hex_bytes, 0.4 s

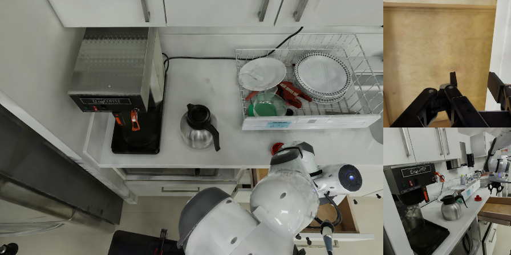R 392 954 246, -2 97 23, 2 -23 97, 46. Camera 1023, -1 89 45, 100 1 0

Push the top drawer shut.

7B958D7C96FB8017FD7B8
